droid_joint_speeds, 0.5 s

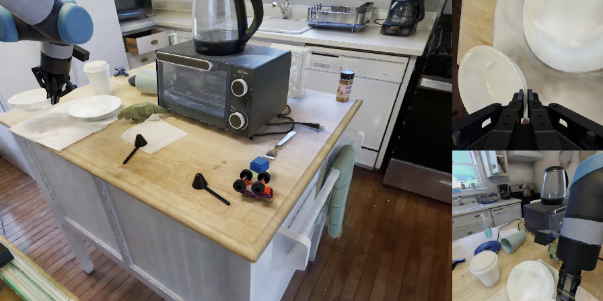R joints -171 -79 123 -129 -63 -10, 405 311 95, -14 43 -89, 28 -85 -45, 5. Camera 2 -557 419, 70 45 -55, 53 -85 -2

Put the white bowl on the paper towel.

[-0.01, 0.00, 0.00, 0.00, 0.00, 0.00, 1.00]
